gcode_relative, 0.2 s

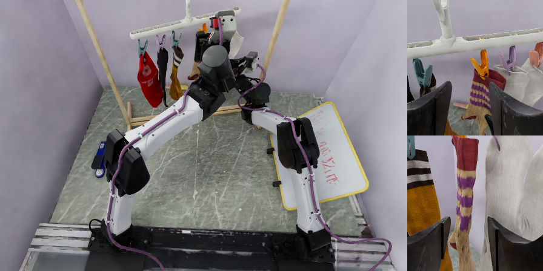R 557 18 315, 43 71 56, 86 -50 -2, 48. L 486 53 452, 93 28 21, 29 -96 -2, 47. Camera -126 46 831, 57 0 -82, 4 -100 3

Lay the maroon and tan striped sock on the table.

T1 G91 G1 X3.4 Y5.5 Z-0.2 A0.0 B0.0 C0.0 S47.6
T2 G91 G1 X0.8 Y0.8 Z-1.8 A0.2 B0.3 C0.2 S47.6
